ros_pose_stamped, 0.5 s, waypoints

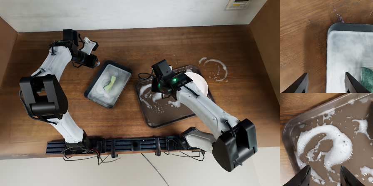R 267 -125 133, 40 10 -91, -9 -98 -15, 34. L 426 211 115, 30 -31 -90, -44 -89 16, 43. Camera -44 -24 843, 36 -1 -93, -4 -100 -1
right_pose: {position: {x: 0.2671, y: -0.1249, z: 0.1331}, orientation: {x: -0.976, y: 0.062, z: -0.200, w: 0.065}}
right_gripper: {position: 0.0337}
left_pose: {position: {x: 0.4263, y: 0.2105, z: 0.1153}, orientation: {x: 0.953, y: -0.205, z: 0.186, w: 0.122}}
left_gripper: {position: 0.0431}

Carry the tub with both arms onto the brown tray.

right_pose: {position: {x: 0.2603, y: -0.0423, z: 0.1242}, orientation: {x: -0.963, y: 0.155, z: -0.214, w: 0.047}}
right_gripper: {position: 0.0344}
left_pose: {position: {x: 0.4265, y: 0.2074, z: 0.1075}, orientation: {x: 0.952, y: -0.211, z: 0.177, w: 0.133}}
left_gripper: {position: 0.0426}
